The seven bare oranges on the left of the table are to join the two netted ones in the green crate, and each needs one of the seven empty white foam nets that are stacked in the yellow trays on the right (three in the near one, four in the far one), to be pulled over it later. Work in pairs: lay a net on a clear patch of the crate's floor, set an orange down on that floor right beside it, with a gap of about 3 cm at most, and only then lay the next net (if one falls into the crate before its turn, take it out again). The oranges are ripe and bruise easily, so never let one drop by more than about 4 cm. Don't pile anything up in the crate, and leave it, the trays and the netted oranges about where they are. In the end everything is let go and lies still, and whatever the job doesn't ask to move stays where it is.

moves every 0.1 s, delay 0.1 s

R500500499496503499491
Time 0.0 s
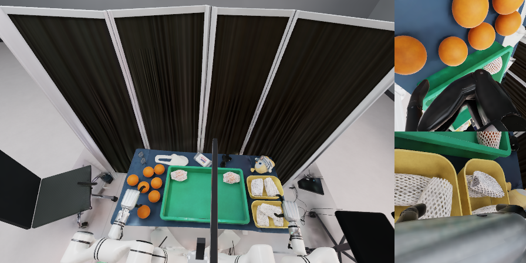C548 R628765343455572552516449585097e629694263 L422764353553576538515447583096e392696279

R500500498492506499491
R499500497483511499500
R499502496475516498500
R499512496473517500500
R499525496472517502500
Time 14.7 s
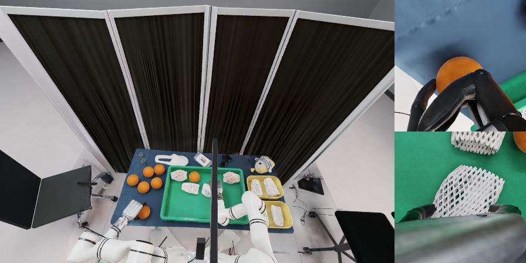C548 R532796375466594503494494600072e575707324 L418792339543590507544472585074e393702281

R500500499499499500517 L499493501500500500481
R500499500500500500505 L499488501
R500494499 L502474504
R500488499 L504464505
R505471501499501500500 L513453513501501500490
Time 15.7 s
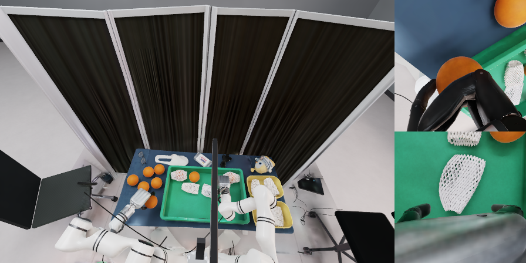C548 R548773376465594506511498599086e586688323 L438768351542591504550473582074e394679290

R568495502495521503500 L554495534501505499490
R566499502495521503500 L556496533500506498490
R566500503496521503500 L557497533500506498490
R566499504496521504500 L556497534501505499490
R567500503496521505500 L557496533500505498490
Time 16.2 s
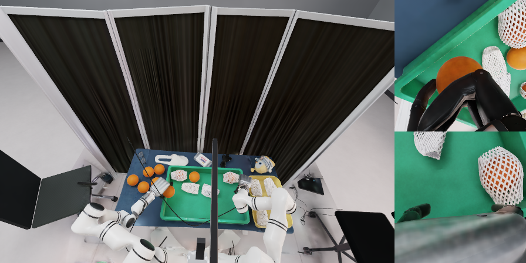C548 R582772377464592512547507588086e601680315 L464768367542591501557473578074e402682305

R566500503497521505500 L557496533500506498490
R565500502497521504500 L555497534501506499490
R565500503498521505500 L556497534501506499490
R564500503499521505500 L555496533500505499490
R564500502498521505500 L555496532501505499490
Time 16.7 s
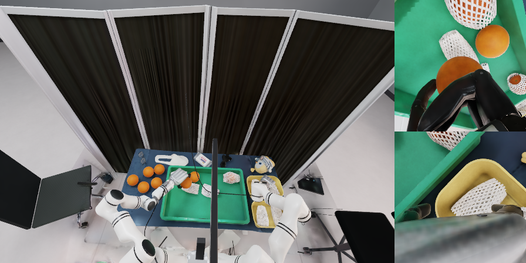C548 R618772377464590523576515564086e609677308 L492767382542591496564474572074e415688320

R554500503499518506500 L547498527501505499490
R545500503500516505500 L540500522500504499490
R529501502500511504500 L526501516
R515501501500507503500 L519500510501502499490
R504501501500503502500 L509499505
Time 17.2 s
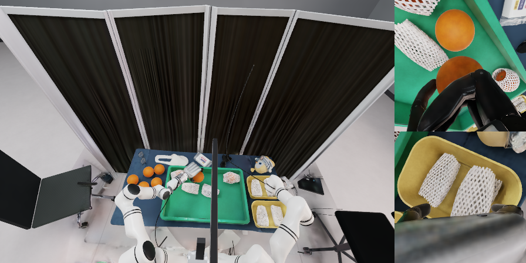C548 R639772377465589530588520543086e611679306 L508769392542590493567473569074e428691328

L505497503
R498501501 L503496502
L503496502
R498500501 L503496502
L502496501
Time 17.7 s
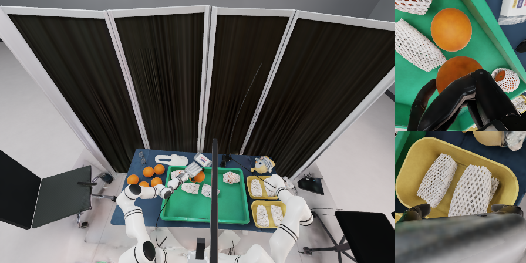C548 R639772378464588531588521543086e611680307 L509769392542590493568473568074e429692328

L501497501
L501498501
L500498501
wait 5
R500503505497499498500 L507501505502501502490
R500506510493498496500 L514502509503502503490
R497523512492498496500 L526516515505504506490
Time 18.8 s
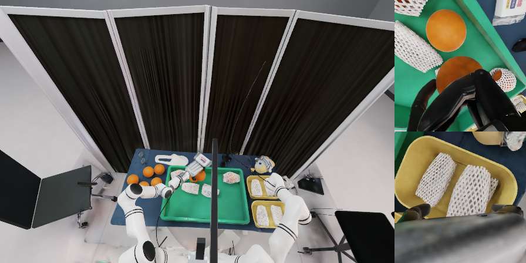C548 R640773380467591525588520543086e609684309 L512767394541591496569472566074e433695329

R496537511493499497500 L534530520508506509490
R495536504495500499500 L529542513506506507490
R495526502 L519548505503504504490
R499516500500500500495 L507540501501502503490
R500511499500499500495 L505527498
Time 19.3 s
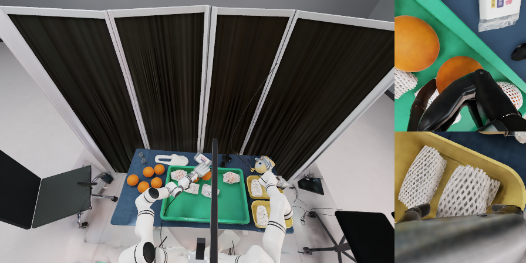C548 R639786383468593519588521543086e601696316 L522785401533594502576472559073e447707329

R502505498500500499460 L502515500
R502501499499500499460 L501511499
R501500499499500499460 L501505499501500501517
R500500500500500500460 L500502499501500501517
R500495499500500500460 L499494499499499499510
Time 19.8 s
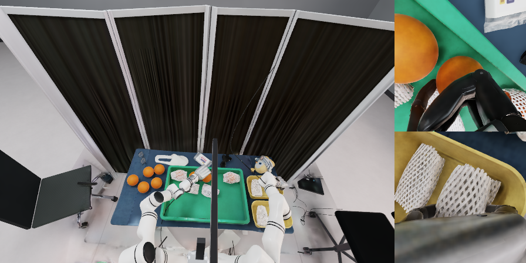C548 R639787383469593519588521543059e601696316 L523788401533594503576472558079e450711328

R500490499500500500460 L497489498
R499478499500498499490 L483476498498497501500
R495469499500497499490 L470467496497494502500
R481462499501488498490 L449472494496490502513
R466461498502480497490 L436482490494487503513
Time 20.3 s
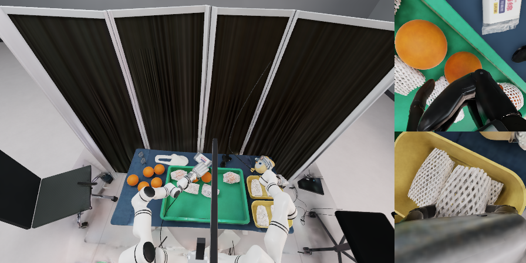C548 R634776382468593517584520550059e604687313 L514776400530595504573474563085e438700329

R454476496502473496490 L428494488494486504508
R450490496503470495490 L428498489494486504500
R445499494503468495490 L426504488494486504500
R447499494503468495490 L427503488494486504500
R446499494504467496490 L426504487494486504500
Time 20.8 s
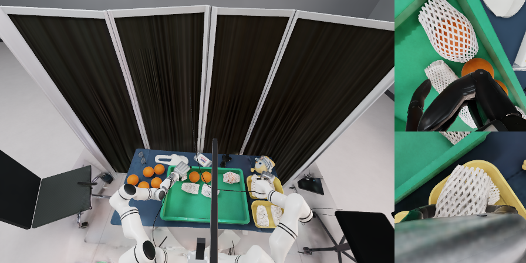C548 R606770381469595504548512587058e609675307 L478774395523597502557485581090e421686324

R445499495504468497490e511505491 L427502488494486504500
R446500495504469498490 L427503487493486503500
R446500495505470499490 L428503486493487503500
R455502495504474499490 L435504487494488503500
R462503496503479500490 L444504488495490503500
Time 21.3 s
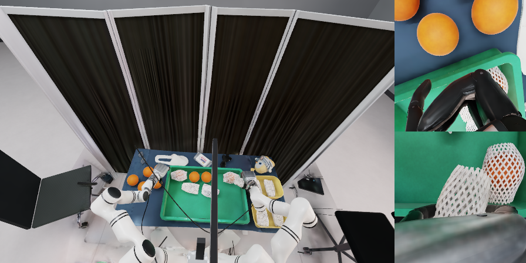C548 R579770379473596495495504600058e613678304 L443773392519598498537495593090e411677316

R477505497502487500490 L461504491496493502500
R485507497501492500490 L473504493497495501500
R494504499500496499490 L488503495497498501500
L494503496
L498503497
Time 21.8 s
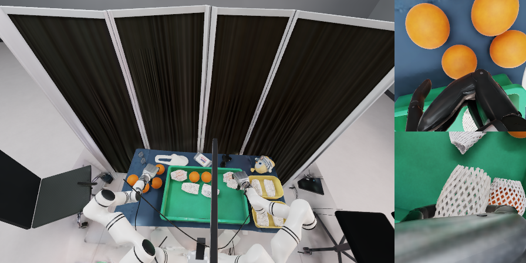C548 R571772378474596493482502598058e614681303 L432773390517598496530499595090e408674313

L498504497
L498504497
L498504497
L499503498
L500502499
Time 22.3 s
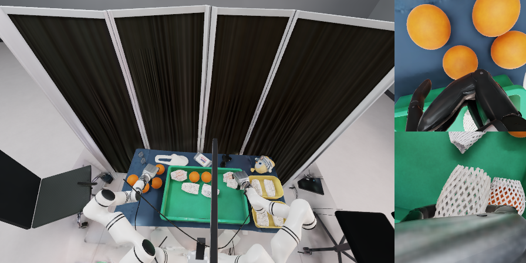C548 R572772379474596493482502598058e614681304 L432774390517598495530500595090e409674313

hold
hold
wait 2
R494504499501497500490 L500508499
R488507499501493501490 L500516499
R484526497501491501490 L500529498
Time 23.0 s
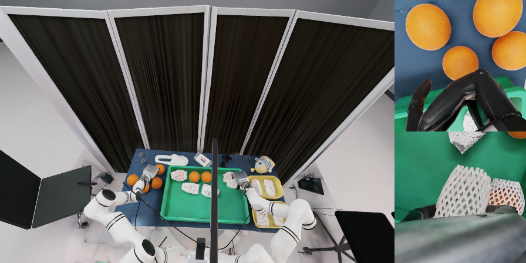C548 R569773378474596492477501597058e614686303 L432777389517598494530500595090e409678313

R484541498502492500490 L500537499
R487547495500494501490 L501532498
R492542497500497501490 L501523498
R497531499 L500514500501500499491
R496521498 L500510500501500499491
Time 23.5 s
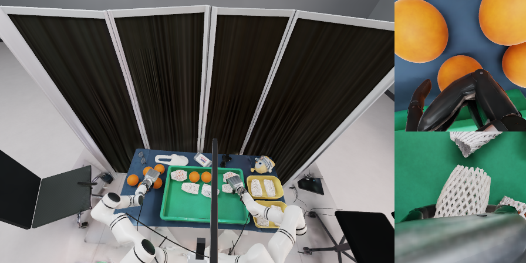C548 R565793378475596492469500595058e614702303 L432790389517598494530500595090e409688315

R498512500 L500504500501500500463
R498508499 L500500500500500500465
R499503500500500501528 L500499500500500500480
R499500500500500501528 L500499500500500500480
R500499500500500500519 L500492500500500500480
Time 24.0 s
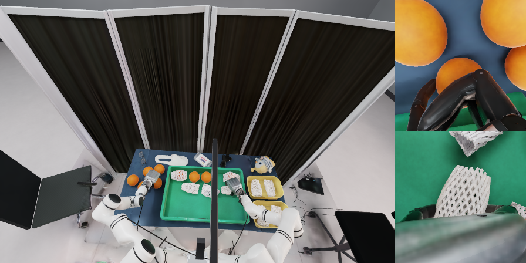C548 R565796378474596492469500595073e613707302 L432792389517598495530500595074e409689315

R500499500500500500506 L500485500
R499495500 L505466503
R499490500 L509452504
R503480501500502500500 L528447507502503500490
R506473501500503500500 L542450508502505500490
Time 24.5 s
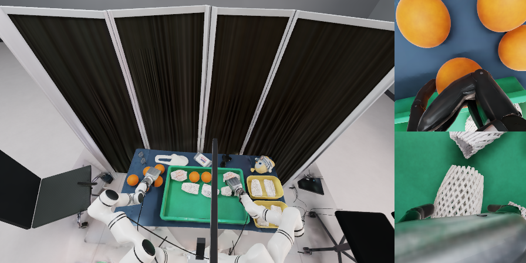C548 R565792378474596491470500595076e614702302 L437776389516598494531501595074e412677316

R520465503500511502500 L560466508501507499490
R532462504499517503500 L565480508501507500490
R544470507500524504509e503468498 L571492506501508499490
R549480507500528505509e501478498 L573496506501508499490
R554492505500529504506 L572498506500508500490
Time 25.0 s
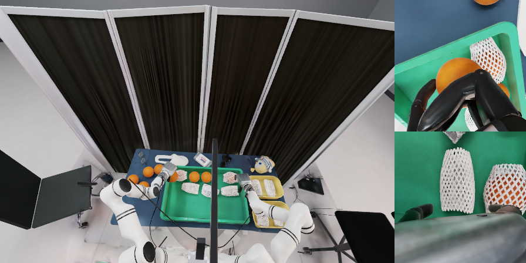C548 R582777379466594501502500600081e616690302 L470767390516598492543500590074e429668324

R553497506501530505500 L572498507501508499490
R554500505501530506500 L572498507501508499490
R553501505501530506500 L572498506501508500490
R551501505502529505500 L573498506501509500490
R548501505503528505500 L572499504500509499490
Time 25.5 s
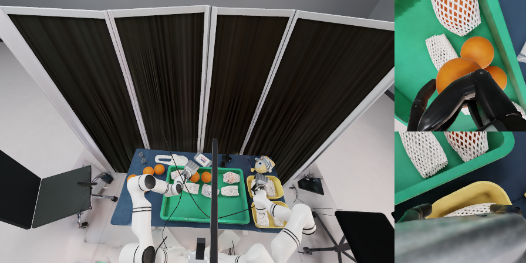C548 R609776382464590523554500584082e617690301 L506767392514599490556500583074e452670331

R539500504502523504500 L563501504500507499490
R532500503502519503500 L556502503500506500490
R519500503502512502500 L538504502500504500490
R512501501501508501500 L525504501500503499490
R504500501500504501500 L510502502
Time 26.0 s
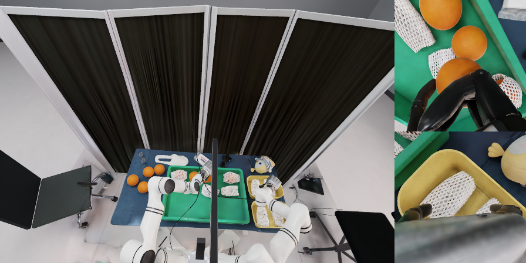C548 R624776383469588537576500565082e616692303 L529769393514598488563500577074e468674331

L504499502
L501498502
L501498501
L501498501
L501498501
L501498501
L501498501
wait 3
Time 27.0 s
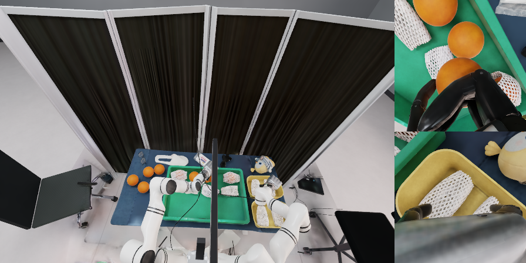C548 R624776383469588537577500564082e612694306 L530768393514598488564500577074e471676330

R496501500499504499500 L507500502
R492501500498509498500 L514501502501501500490
R480512500495517497500 L526518500500504501490
R474521500493524496500 L533534500499505501490
R471535500494518498500 L525543497499503501490
R478544499496512499500 L514545496
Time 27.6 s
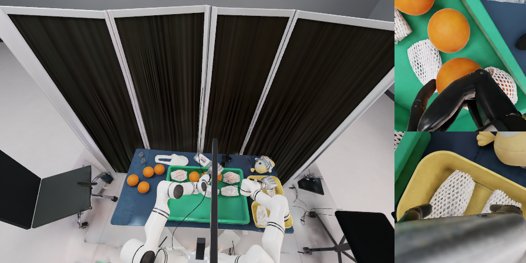C548 R617784384485592537592499538082e598702316 L542777395514598490567499575074e478685329

R489537497497506500500 L505536496
R491526499 L501527496
R498515500 L499516498
R499511500 L499511499
R499505501500500499460 L500506499499501500517
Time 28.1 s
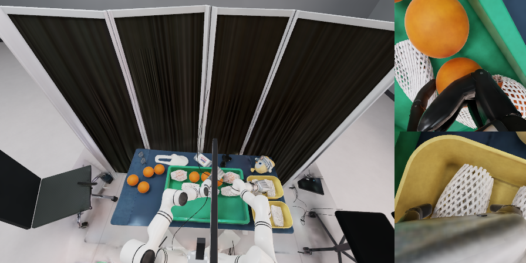C548 R615796383487593536594501533082e585713319 L543788394513599489567499574074e481696327

R499501500500500499460 L499502499499501500517
R499500500500499500460 L498495499499500500510
R500500500500500500460 L497489499
R502496500500500499460 L488477501500498499500
R500493500500500500460 L478467503500497499500
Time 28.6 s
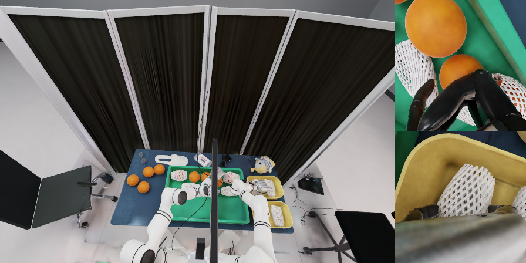C548 R614796383488593535594500533061e585712319 L542784394514598488567500575080e477692328

R500485500 L457470509500494498513
R500480498 L441477512500491497513
R497470495 L431490512500489497507
R495462493 L432496511500489496500
R487462486500502499490 L431502510500490497500
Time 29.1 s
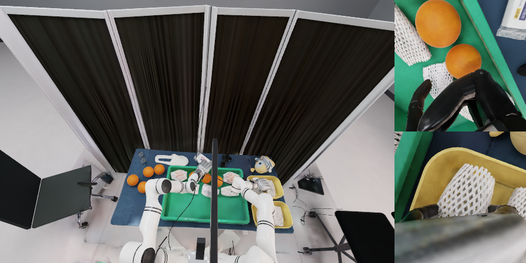C548 R612784382487593535594501533060e589706320 L515773400521597491554495584089e459681332

R478467480500503499490 L431502510500490497500
R469483473500503500490 L432502510500490497500
R467493470500503500490 L432502510501490497500
R464501467499503500490 L431503509501490497500
R464500468499503500490 L431504509500490497500
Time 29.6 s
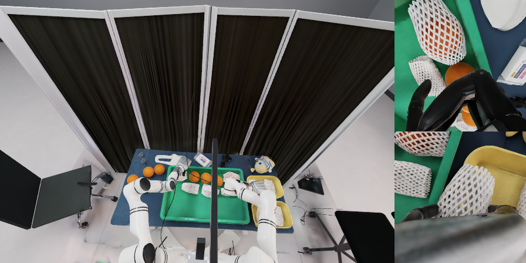C548 R597775369490592537596500527060e587702322 L482773407529596498538491592089e436683330

R463501467499503500490 L431503509500490497500
R464500468499503500490 L431503509501490497500
R466501470 L431504508501490497500
R469500473499502500490e472498504 L432504507500490498500
R475502478e474494504 L440504506500491499500
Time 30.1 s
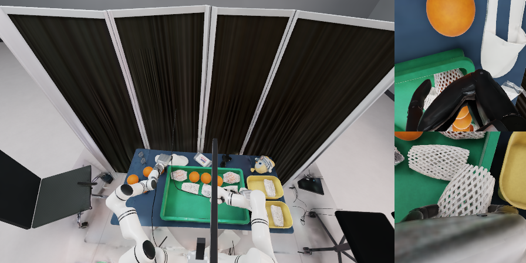C548 R579775355491592538598501521060e576706324 L448773414535594506521487597090e420687323

R480504482499501499490 L449504505500493499500
R488505488 L466505502500496499500
R492505492 L478507499499497499500
R497502497e493492502 L492507497
Re495490502 L498505497
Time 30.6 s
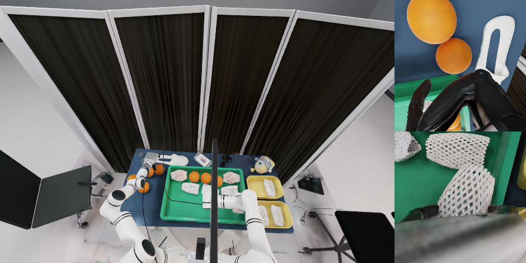C548 R572777349492593537598500520060e569706325 L432773417536593510512485598090e413691319

L501505497
L501505497
L501504497
L501504497
L501504497
L500503498
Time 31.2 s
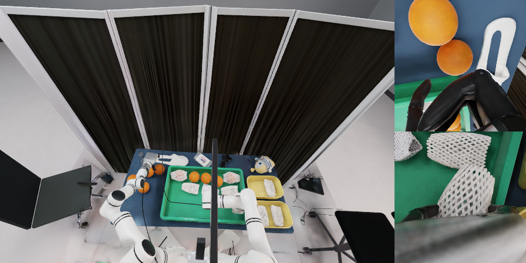C548 R572777350492593537598500520060e568704325 L432773417536593509512485598090e413692318

L500502499
hold
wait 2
R496502496 L500508500
R492504492500501500490 L500516500
R488519489 L501529499
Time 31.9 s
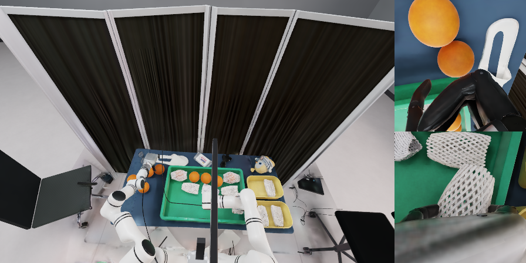C548 R571778348493592537598500519060e566705325 L432777417536593509512486598090e414695318

R487532489499502500490e476511496 L501538499
R491536492e477509496 L501535498
R495532496 L501526498
R497523498 L500514500500501501491
R498516499 L501509499500501501491
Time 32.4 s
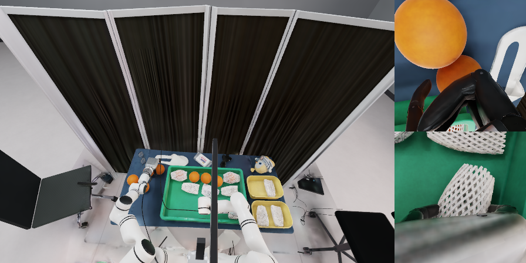C548 R567793345493593537599500517060e558710323 L432791417537593509512486598090e418707318

R500510500e492499499 L501504500500501501463
R500508500e491496500 L501501501500500500466
R499503501500499500527 L501499501500500501481
R499500500500500500527 L501499500500500501481
R499499499500500500520 L502493500500500499481
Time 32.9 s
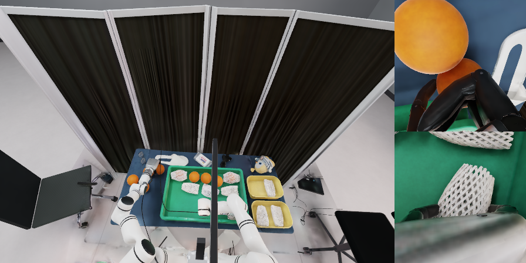C548 R568796345493593537598500518073e556710323 L432791417535593509513486598073e418707318

R499499500500500500505 L501487500
R499494500e496490502 L502470500
R500490500e496485504 L504456499501500500490
R500482501 L519447495502502498490
R501476500 L530445490502505500490
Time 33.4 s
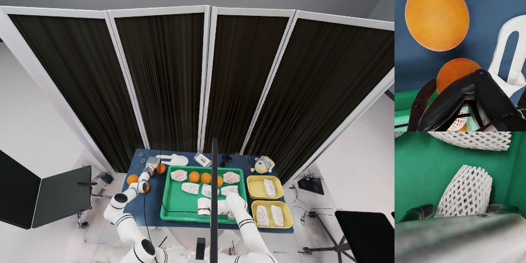C548 R567792345493593537598500518075e557705324 L436778414536593507515487598073e415695318

R506463500 L546460483501507499490
R510454499500499500500 L552473480502508500490
R524457498501498500517 L557488475501510500490
R535465496501497500517e530458503 L558494475501510500490
R547481493500498499510e534466500 L558496475501509500490
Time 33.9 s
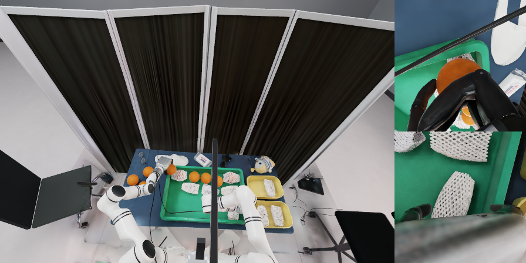C548 R576773343492593537598500521088e568691326 L463767401537593502531486594073e417680321

R551493493500497500500 L560497475500509500490
R553500492500497500500 L560498474500510500490
R553500493501497500500 L560499474501510500490
R552501492501496500500 L559499474501510500490
R553500492500496500500 L561499473500510500490
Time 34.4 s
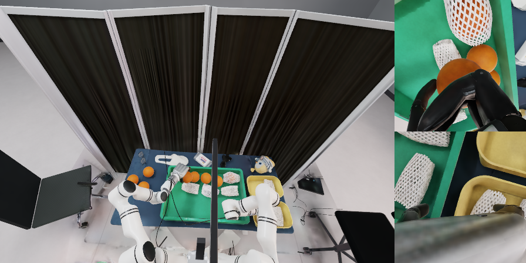C548 R603771338490592537596500527090e588681321 L493767386537593495547486587073e429680327

R552500492500497500500 L560499473500510500490
R553500492501497500500 L561499473500510500490
R550501491500496501500 L560499473500510500490
R548500492500497501500 L561499472500510500490
R539499494501498500500 L552501476500509501490
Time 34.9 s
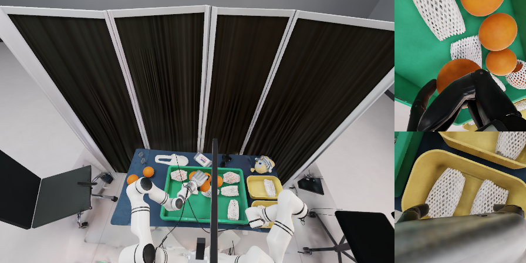C548 R629772334487592536594500533090e606674310 L523767371536593488561486578073e445683332

R532500494501498500500 L544502481501508501490
R521501497 L528503488501505500490
R514500498 L518503491
R505500500 L507501498
R502500499 L503499500
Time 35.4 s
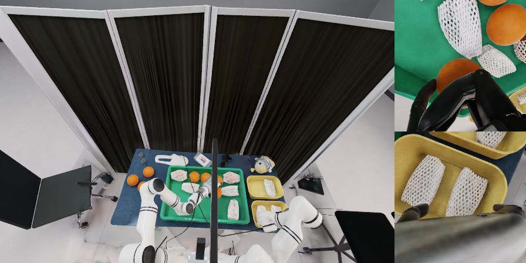C548 R638771331486592537594500535090e612671302 L536769364535593485567486573073e455685333

L500499502
L500499502
L500498501
L500498501
hold
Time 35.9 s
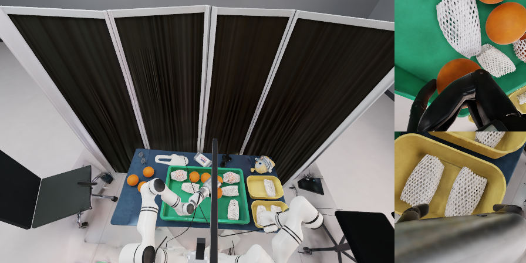C548 R639772331486592537594500535090e612671303 L536769365535593486567486573073e456685333

hold
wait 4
R500503505496499498500 L507501497500502501490
R500506509493499497500 L514502494500503501490
R498524513493500497500 L525517489500505500490
R498542513493501497500 L532532486500506500490
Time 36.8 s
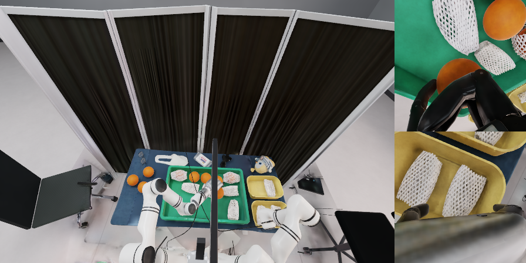C548 R640776334490595529593499536090e610675306 L541770364534593487570485570073e460688333

R496548507494500499500 L525542486499505500490
R497544502 L515544489499503500490
R499532499 L504536495
R499522499 L502526495
R500513501500500500491 L500516498
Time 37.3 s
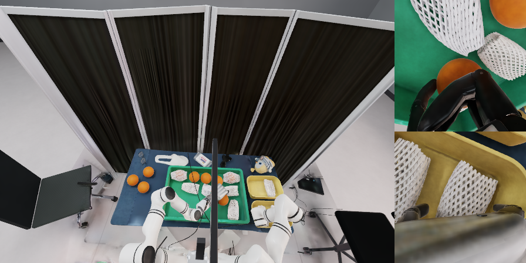C548 R639794336491597524593500536090e606691312 L549787360533593485573485567073e467701330

R500509500499500500491 L500511498
R500504501500500500460 L500506498499500500517
R500501500500500500460 L500502498499500500517
R500500500500500500460 L499495499499500500510
R500499500500500500460 L498489499
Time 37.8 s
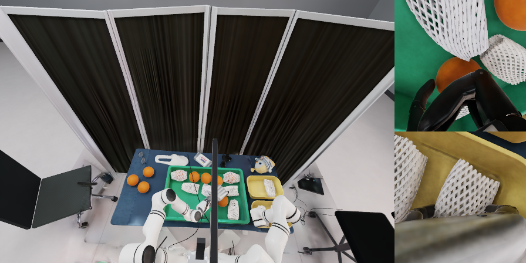C548 R639797336491597524593500536062e606693312 L549788359533593484573486567079e465702330

R500494500500500500460 L487476501
R500489501 L477467502500498500500
R498478503500498500490 L456471508500494500514
R495469503500497500490 L441479508500493500514
R485461509501489499490 L432491509500492501508
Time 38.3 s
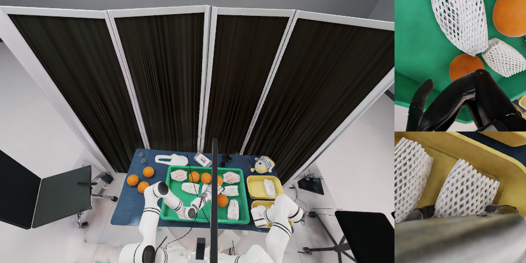C548 R638789336490597523592501538062e607687311 L534775361534593486569485571089e454692332

R475458514501481500490 L432497509500492501500
R465468522501474500490e501473493 L430501508499493501500
R461479527501471499490 L430502508499493501500
R455490528501469500490 L430503508500492501500
R456495529501468500490 L431503506500493501500
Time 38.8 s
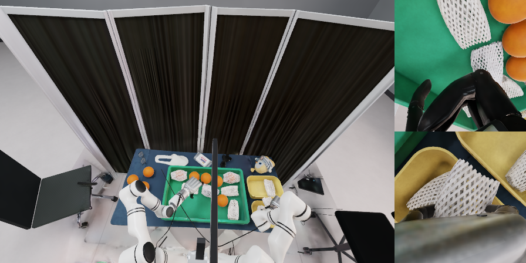C548 R620776347481597517566500575062e607675309 L500773368536593491559485579090e430686328

R455499526500468501490 L430503506499493501500
R454499525500468500490 L429503506499493501500
R454500522500468500490 L428503507500493502500
R455499521500468500490 L428504506500493502500
R457499515500468500490 L429503506499492502500
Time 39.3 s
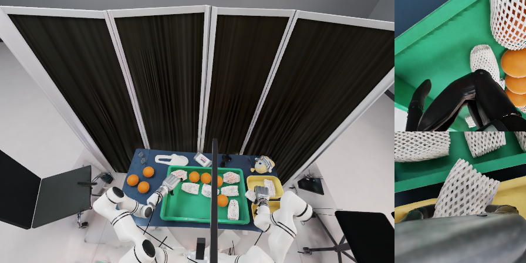C548 R597776360474597503514500599061e606672309 L467773373538592495549484586090e412680317

R456499512500468500490 L429504506499492502500
R457500505500468499490 L429503506500493502500
R457500502500467499490 L428504505499493503500
R458501497500468499490 L428504505499493503500
R459500494500469499490 L429504505499493502500
